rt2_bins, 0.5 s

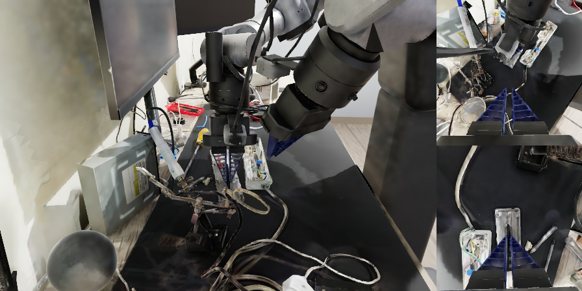R 373 89 27, -4 26 -97, 99 17 1, 10. L 287 220 161, 37 -44 -82, -77 -64 0, 13. Camera 337 750 406, 8 -91 -41, -100 -9 -1

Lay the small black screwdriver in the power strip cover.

0 127 129 125 126 127 130 255 128 128 128 128 128 128 222
